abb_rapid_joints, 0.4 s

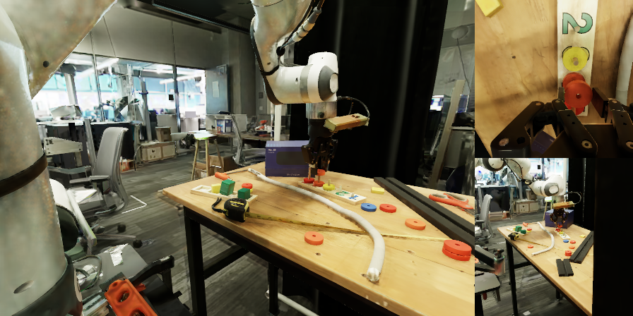R joints -3 41 14 -87 -11 133 -64, 725 111 67, 8 2 -100, -98 20 -8, 36. Camera 53 -282 267, 63 75 -21, 76 -64 -2
MoveAbsJ [-2.9,41.0,14.1,-87.5,-11.1,133.0,-64.4], vmax, fine, tool0;
g_MoveTo 36.0;

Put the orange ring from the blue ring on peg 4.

MoveAbsJ [-2.5,42.1,14.0,-86.0,-11.3,132.8,-64.2], vmax, fine, tool0;
g_MoveTo 21.9;
